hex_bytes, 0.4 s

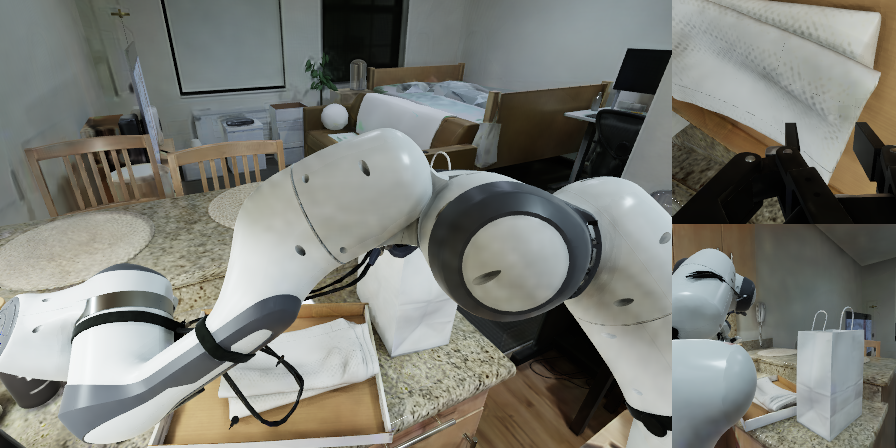R -211 541 437, 40 77 50, -82 54 -18, 42. Camera 649, 0 49 87, 100 0 0

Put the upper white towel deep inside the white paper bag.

80089B7FA8517CF80D896
